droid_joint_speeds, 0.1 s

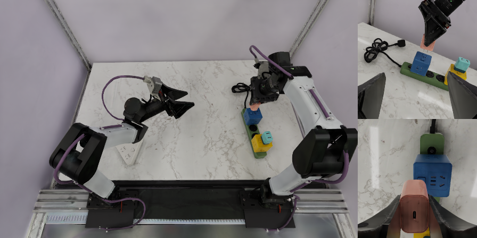R joints 0 94 85 -56 -6 -3, 364 -282 173, 43 13 -89, 12 -99 -9, 27. L joints -27 94 40 72 38 -27, 326 5 255, 39 -89 24, -90 -32 28, 69. Camera -111 15 855, 50 3 -87, 1 -100 -3

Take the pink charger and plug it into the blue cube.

[-0.01, -0.03, -0.11, 0.09, -0.01, -0.01, 1.00, 0.00, 0.00, 0.00, 0.00, 0.00, 0.00, 0.20]
